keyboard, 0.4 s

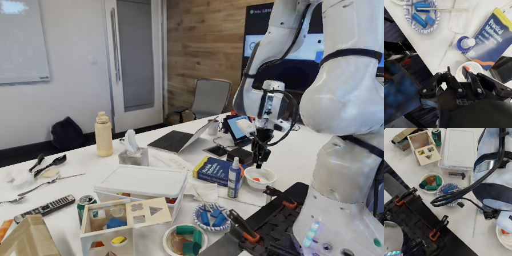R 286 456 879, -8 100 0, -12 -1 99, 41. Camera 632, 1 33 94, 100 -3 0

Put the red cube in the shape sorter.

> d23 f27 w46 k1 e6 j2 z6
